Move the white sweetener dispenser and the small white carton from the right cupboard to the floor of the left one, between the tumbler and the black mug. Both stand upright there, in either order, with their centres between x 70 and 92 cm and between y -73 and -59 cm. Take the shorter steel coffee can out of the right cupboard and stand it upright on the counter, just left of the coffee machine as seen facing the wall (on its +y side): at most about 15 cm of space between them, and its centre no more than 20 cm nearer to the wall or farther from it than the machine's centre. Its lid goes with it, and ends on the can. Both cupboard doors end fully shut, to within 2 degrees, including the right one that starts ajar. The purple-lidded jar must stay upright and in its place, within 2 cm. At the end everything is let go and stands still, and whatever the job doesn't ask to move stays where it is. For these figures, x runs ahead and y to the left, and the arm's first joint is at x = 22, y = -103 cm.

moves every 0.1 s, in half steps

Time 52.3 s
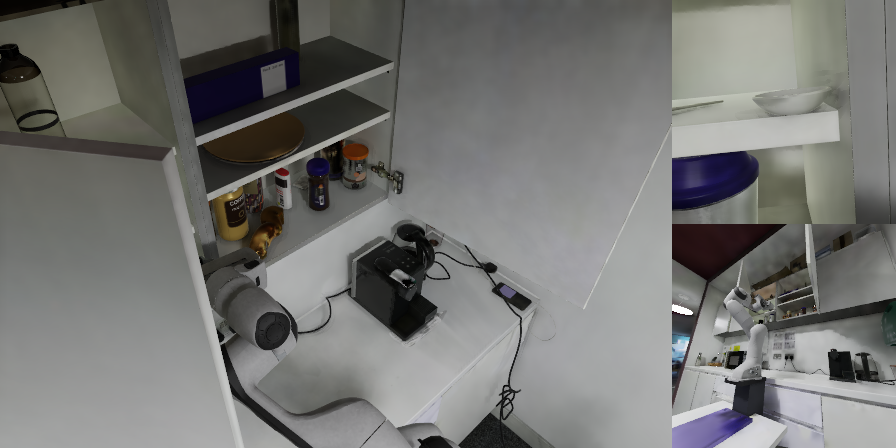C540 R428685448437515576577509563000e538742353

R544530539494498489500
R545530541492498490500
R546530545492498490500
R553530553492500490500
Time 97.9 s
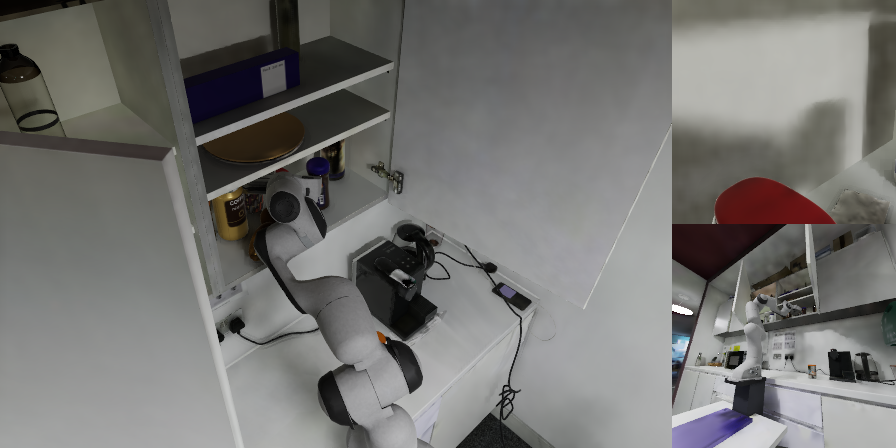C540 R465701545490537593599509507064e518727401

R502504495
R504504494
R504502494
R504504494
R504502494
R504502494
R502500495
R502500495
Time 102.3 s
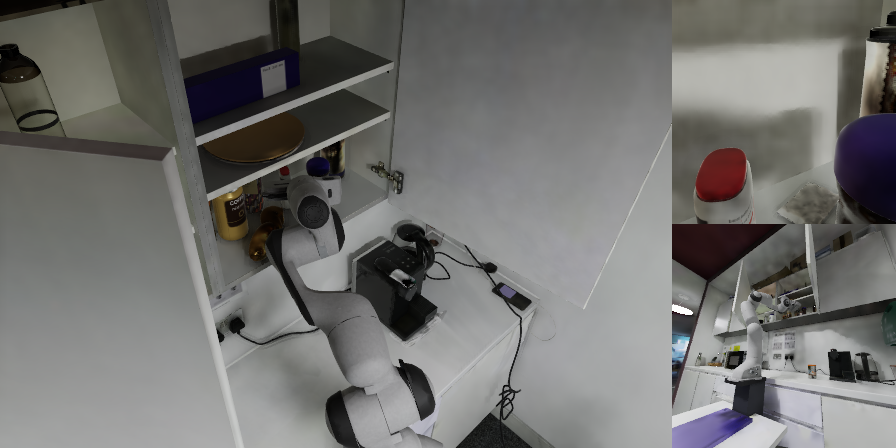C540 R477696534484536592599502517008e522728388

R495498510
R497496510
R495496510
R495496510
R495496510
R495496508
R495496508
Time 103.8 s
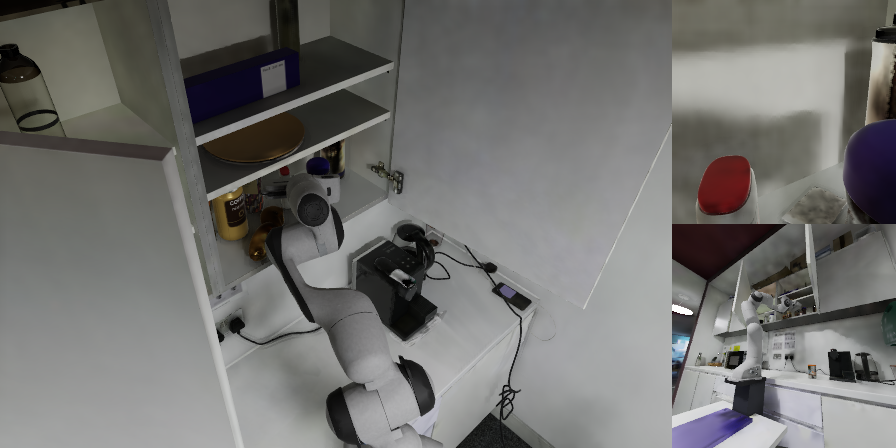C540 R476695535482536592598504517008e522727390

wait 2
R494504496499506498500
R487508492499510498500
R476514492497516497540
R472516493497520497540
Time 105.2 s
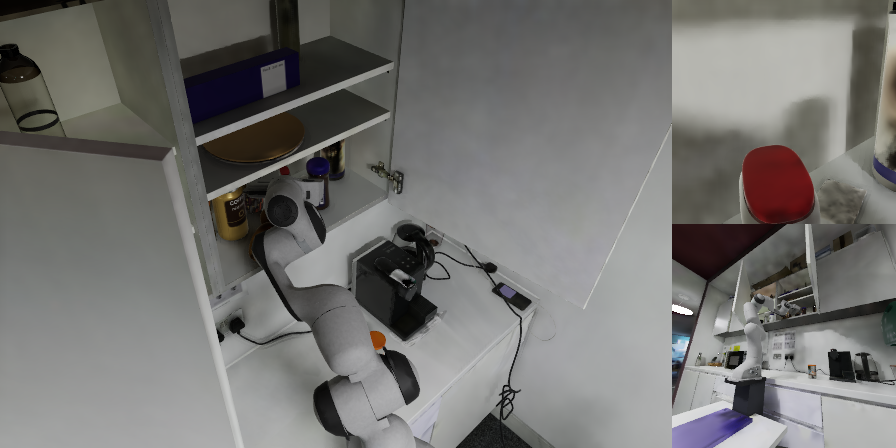C540 R467700540494537593600505505053e516728396

R497500522
R497500522
R497502522
R497502522
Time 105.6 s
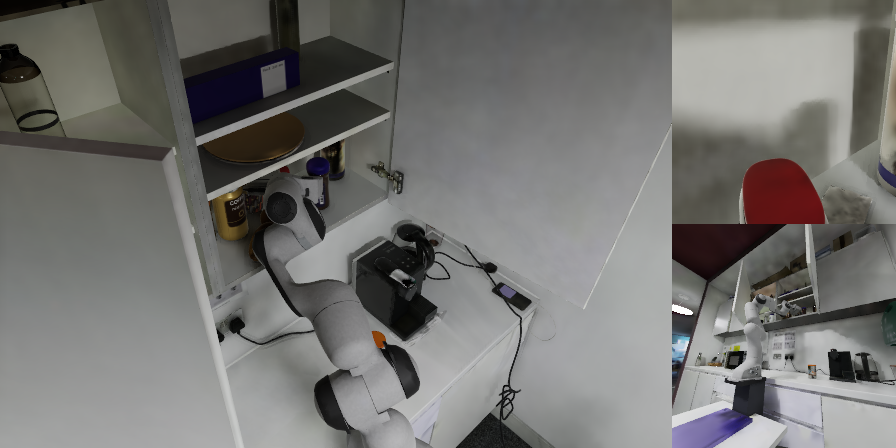C540 R467700543494537593600505505053e516728399

R497502522
R497502522
R497502516
R500502511
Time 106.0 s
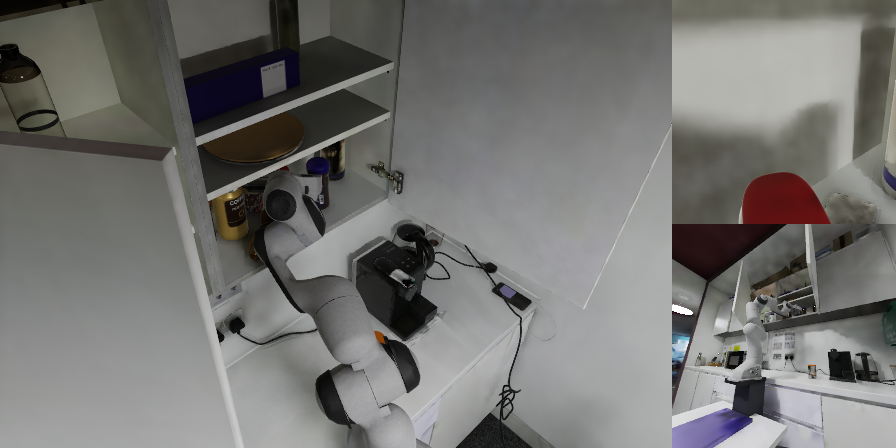C540 R466700545494537593600505505053e517727402

R500502506
R501502504
R501504504
R501504504
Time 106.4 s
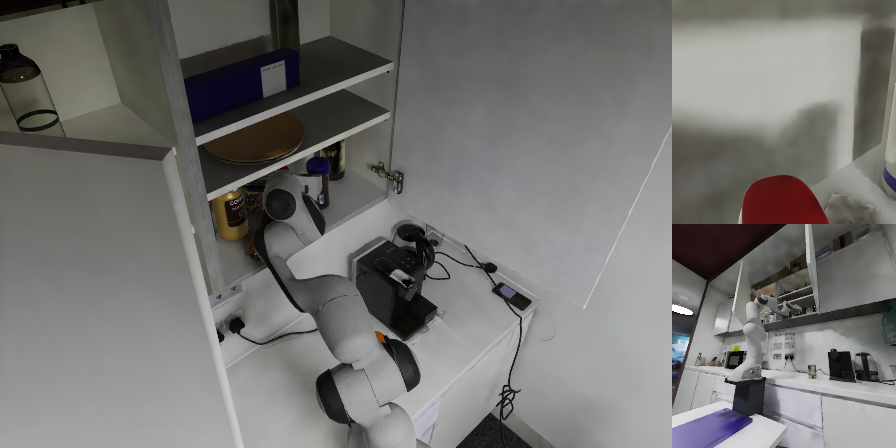C540 R466700546494537593600505504053e517727402

R499502504
R499502504
hold
hold
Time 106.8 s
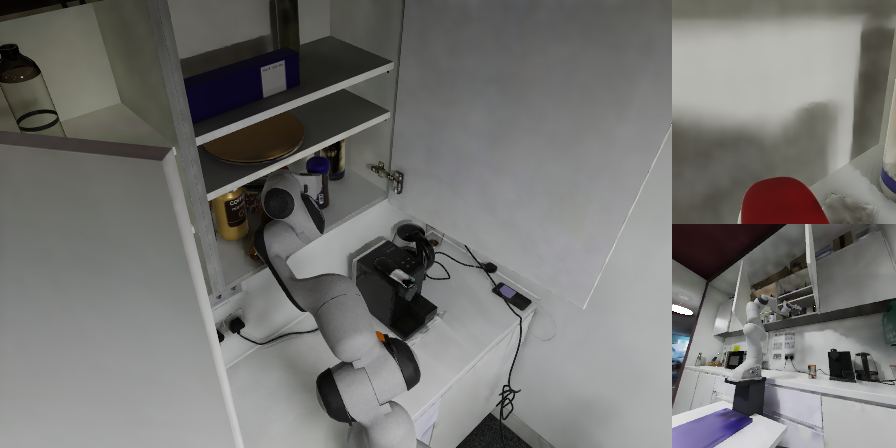C540 R466700546496538592600503504053e517727403

hold
hold
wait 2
R499502498500500500495
R499502498500500500495
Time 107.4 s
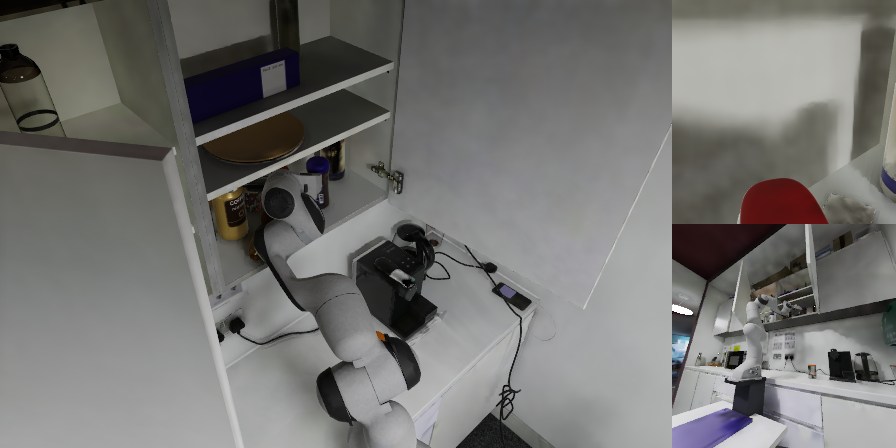C540 R466700546495538592600503504047e517727403

R499502498500500500491
R499502498500500500491
R499502498500500500491
R499502498500500500491
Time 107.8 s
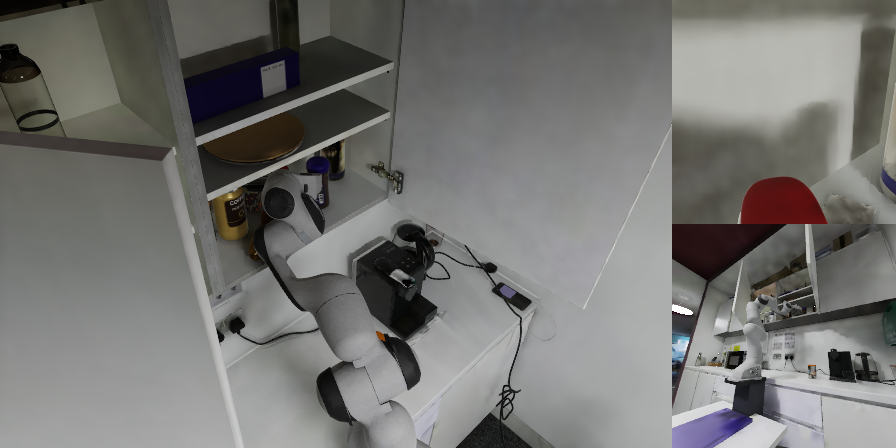C540 R466700546495538592600503504032e517727403

R499502498500500500491
R499502498500500500491
R499502498500500500495
R499502498500500500495
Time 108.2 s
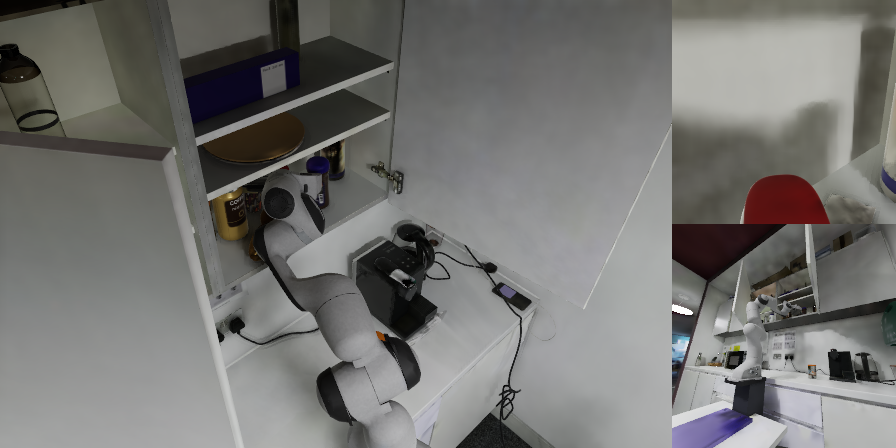C540 R466700546495538592600503504031e517727403

R499502498500500500495
R499502498500500500506
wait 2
R503496490
R506492481
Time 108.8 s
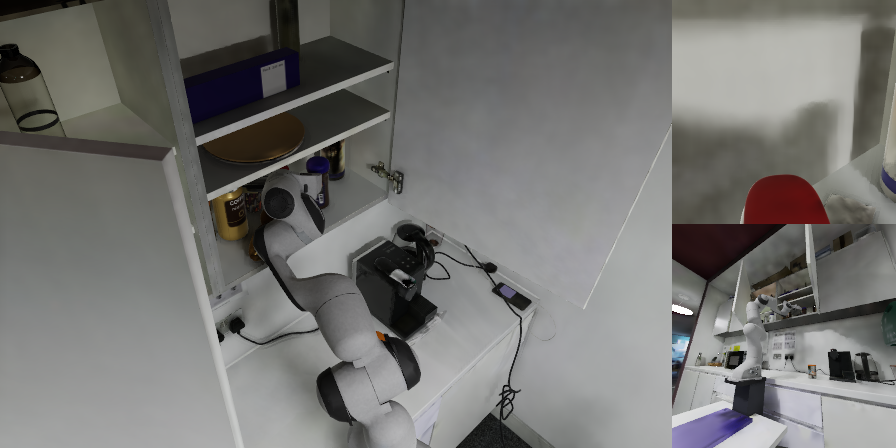C540 R466700546495538592600503504031e517727403

R511488473500498500500
R517484464
R530480453501494497500
R540476441501490496500
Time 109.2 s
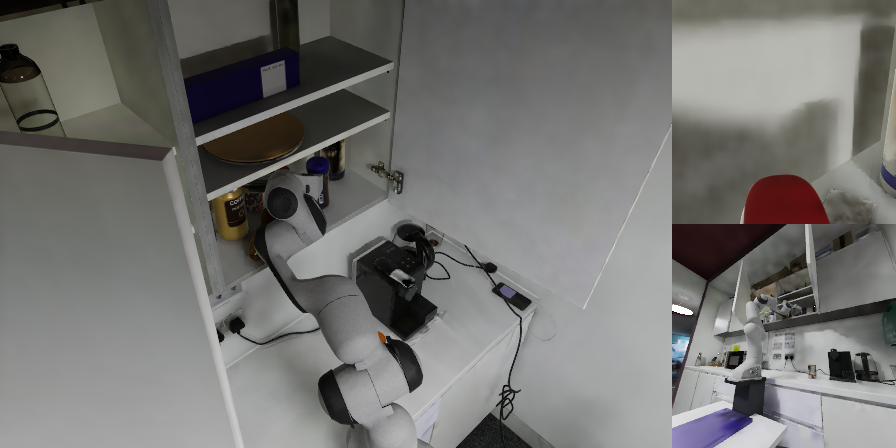C540 R467699544493539592600504506031e518727401

R555476429502486495500
R565476421504482494500
R574478416506480494500
R576482415507478495500
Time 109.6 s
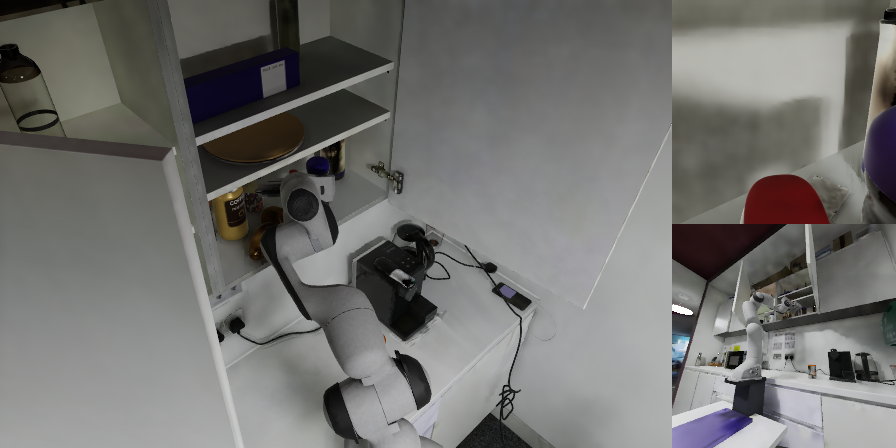C540 R475697536486541590599502515031e522727392

R576486415508476497500
R575488413506476498500
R572490410506474500500
R568490407506474500500
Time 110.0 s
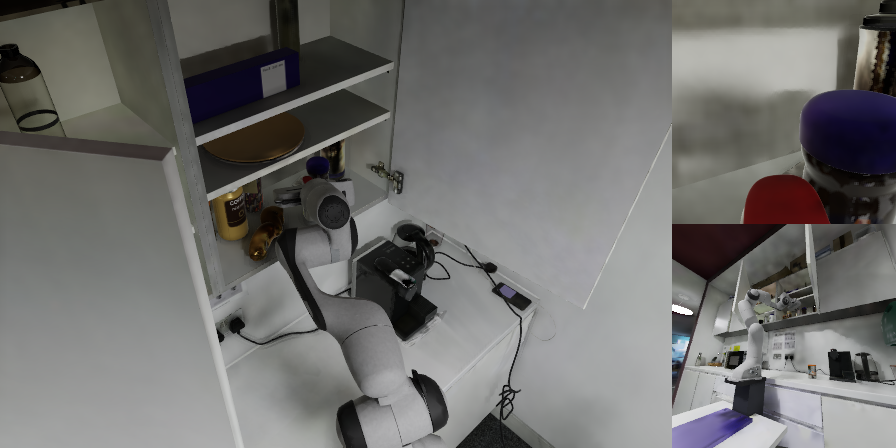C540 R484696526476540588597500526031e529728382

R562492390506470500500
R558492373504466501500
R528494349503464501500
R503494331503462503500
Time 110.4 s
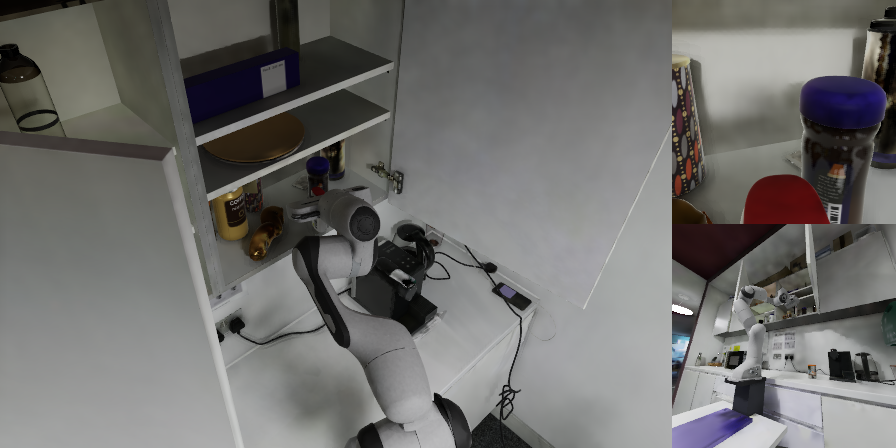C540 R490695512463540584592500540031e538732370

R456496320505462502500
R425498317505464502500
R400500324504468501500
R386502333503470501500e536548436
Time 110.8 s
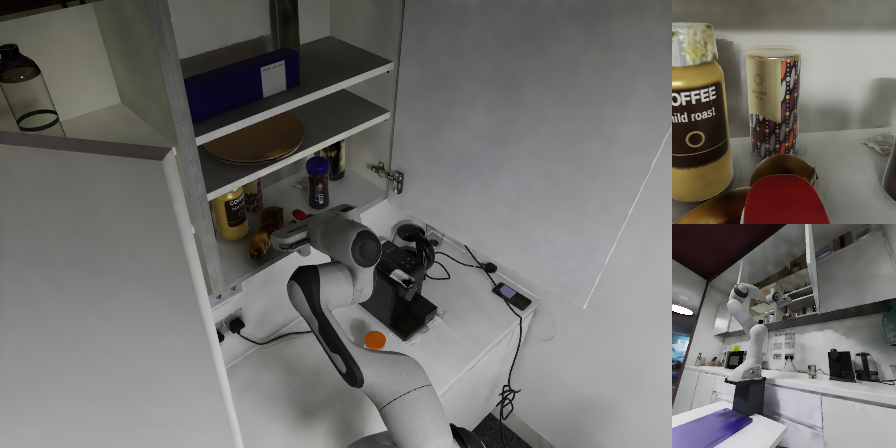C540 R477694487450540577583499555031e545738359

R380500344501476504500e527540450
R375498350500478506500
R375498356500480506500
R378496357499480504500
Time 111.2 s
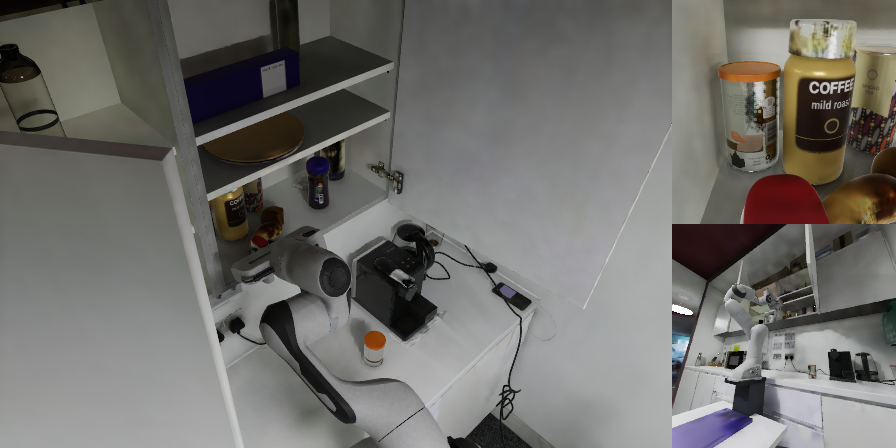C540 R455696465441539571576498564031e547742354

R377492360499482504500
R375486360500480506500
R372482364500480506500
R371482366499478504500
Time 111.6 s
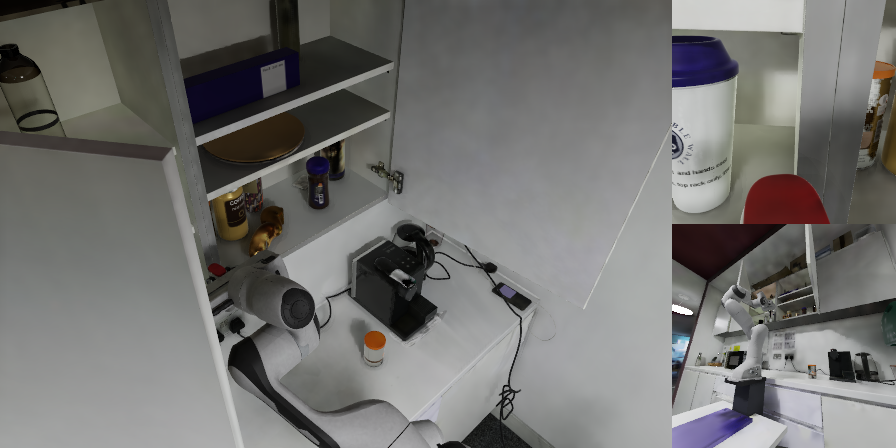C540 R435697445435539565570497571031e545744351

R380480386498478505500
R389480404498478505500
R403478433496480506500
R415476452496482506500
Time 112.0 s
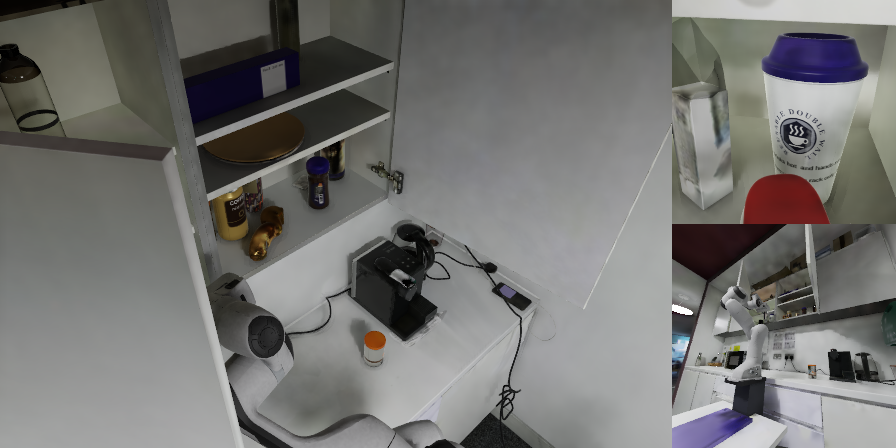C540 R421698429430539560564497577031e543744351

R429474468496484506500
R439472478496484508500e477472536
R457472488496488508500e485478529
R473472495498492507500
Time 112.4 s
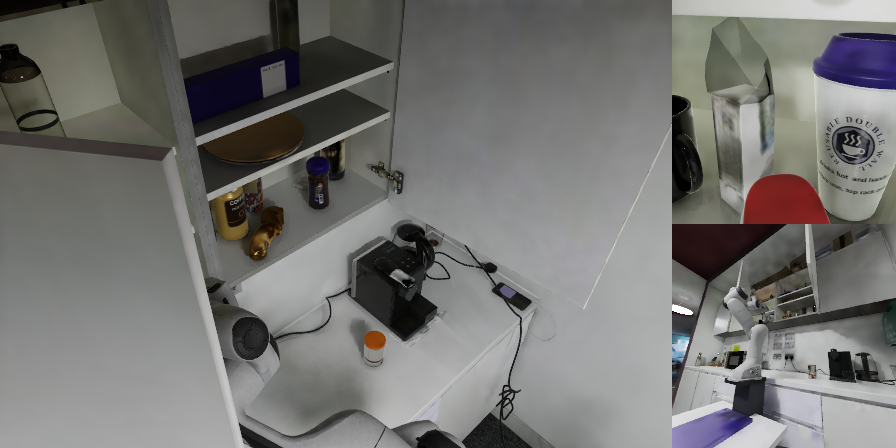C540 R412698425427540555559497581031e540741354

R482474498498494507500
R489474498498496507500
R490476497500496506500
R490476497500496506500
